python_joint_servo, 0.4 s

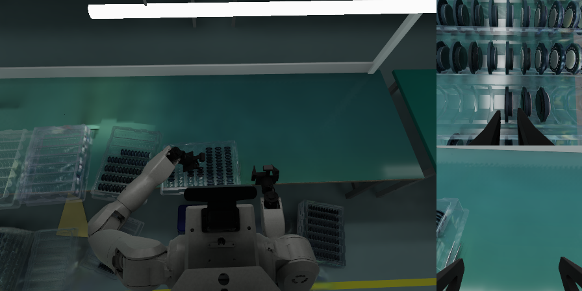R joints 30 -4 -3 125 -3 -27 1, 455 -247 129, 93 1 -37, 2 -100 3, 89. L joints 22 42 -44 -100 -5 32 64, 494 99 59, 1 -53 -85, -100 -4 1, 16. Camera -17 19 1361, 44 -2 -90, -2 -100 2
right.servo_j([0.521, -0.074, -0.056, 2.182, -0.054, -0.471, 0.018])
right.gripper.move(0.089)
left.servo_j([0.381, 0.729, -0.765, -1.740, -0.085, 0.556, 1.119])
left.gripper.move(0.016)

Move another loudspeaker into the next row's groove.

right.servo_j([0.524, -0.073, -0.056, 2.179, -0.054, -0.467, 0.018])
left.servo_j([0.377, 0.720, -0.771, -1.720, -0.091, 0.536, 1.103])
left.gripper.move(0.018)
